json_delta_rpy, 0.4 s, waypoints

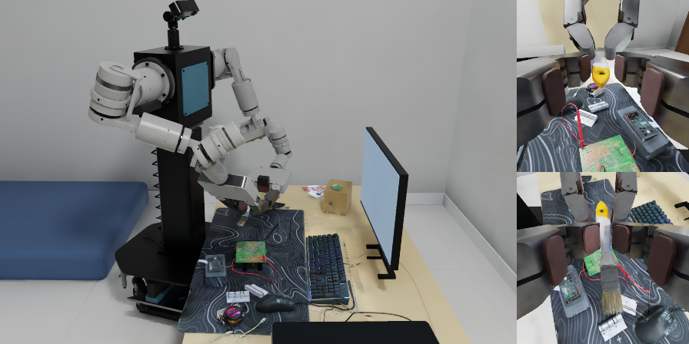R 383 -231 259, 2 75 -67, 100 -5 -3, 19. L 376 -202 251, 3 -99 -13, -100 -3 -3, 45. Camera 940 -1678 962, -32 88 -34, 94 34 0

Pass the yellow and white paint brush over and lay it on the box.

{"right": {"position": {"x": 0.1, "y": 0.2, "z": 0.2}, "rotation": {"roll": 0.0, "pitch": -0.1, "yaw": 0.1}}, "left": {"position": {"x": 1.8, "y": 0.2, "z": 0.5}, "rotation": {"roll": 0.5, "pitch": 0.1, "yaw": 0.0}, "grip": 0.32}}
